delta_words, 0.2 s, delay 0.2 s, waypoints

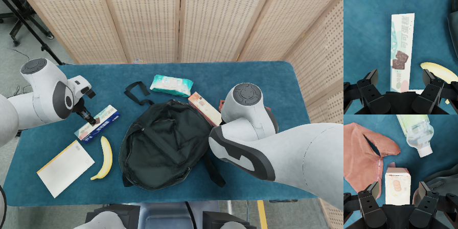R 228 740 256, 12 99 9, -72 15 -68, 68. L -367 735 292, 3 100 -6, 73 -6 -68, 78. Camera 856, -1 93 38, 100 1 0

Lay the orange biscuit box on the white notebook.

R left 1 ccw 1 L right 6 near 1 tipaway 2 cw 1 tipleft 2 open 1
